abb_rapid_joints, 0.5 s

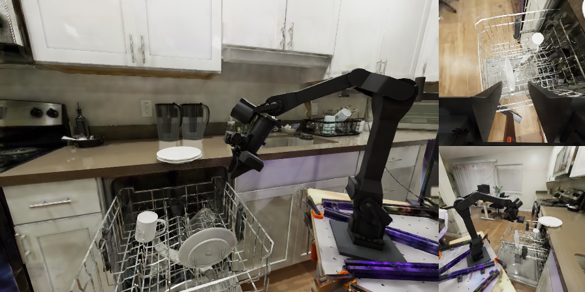R joints -2 87 67 -40 -15 -27, 371 32 39, 48 24 -84, 48 -88 3, 45. Camera 212 530 247, 37 -90 -23, -93 -38 0
MoveAbsJ [-1.7,86.8,66.6,-40.4,-14.6,-26.8], vmax, fine, tool0;
g_MoveTo 45.2;

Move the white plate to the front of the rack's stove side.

MoveAbsJ [0.9,105.9,61.4,-25.9,-16.6,-38.0], vmax, fine, tool0;
g_MoveTo 46.0;
